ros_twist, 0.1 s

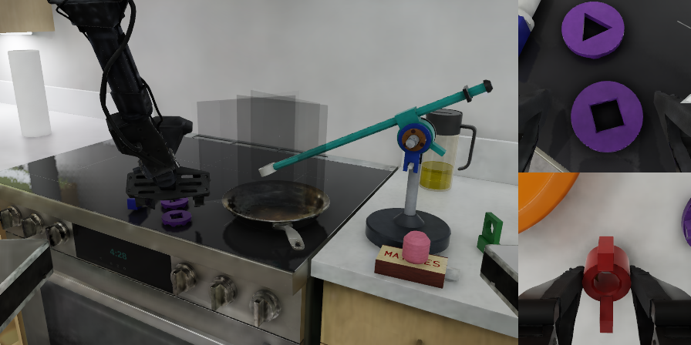R 366 -578 25, 0 -1 -100, 76 65 -1, 33. L 552 176 39, 78 4 -63, 5 -100 0, 77. Camera -290 7 397, 94 0 -33, 0 -100 0

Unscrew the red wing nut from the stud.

right_twist: {linear: {x: 0.003, y: -0.002, z: -0.013}, angular: {x: 0.00, y: 0.00, z: 0.00}}
right_gripper: {position: 0.020}
left_twist: {linear: {x: 0.000, y: 0.000, z: 0.000}, angular: {x: 0.00, y: 0.00, z: 0.00}}
left_gripper: {position: 0.078}
